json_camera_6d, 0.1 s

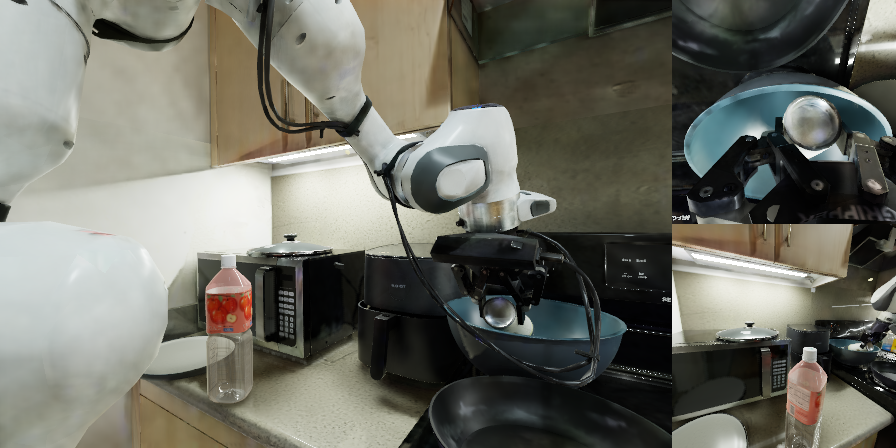R 283 153 556, 26 92 30, -76 0 65, 54. Camera 316, -1 -100 0
{"arm": {"position": [0.283, 0.153, 0.556], "rotation": [-0.601, 0.392, -0.697, -0.758, -0.001, 0.653], "gripper": 0.054}}

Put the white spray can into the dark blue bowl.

{"arm": {"position": [0.299, 0.140, 0.554], "rotation": [-0.595, 0.416, -0.688, -0.753, 0.010, 0.658], "gripper": 0.015}}
